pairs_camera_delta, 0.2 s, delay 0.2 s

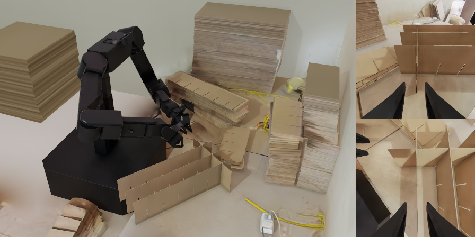R 8 121 1734, 49 51 71, 54 47 -70, 29. L 52 66 1908, 52 71 -48, -84 31 -45, 29. Camera 1274, 0 -83 -56

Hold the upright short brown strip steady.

R: position x=-3 y=-9 z=-7 rotation rx=+0.1 ry=+0.6 rz=-1.1 grip=+2 | L: position x=-3 y=-2 z=-2 rotation rx=-0.1 ry=+0.6 rz=+0.2 grip=+1
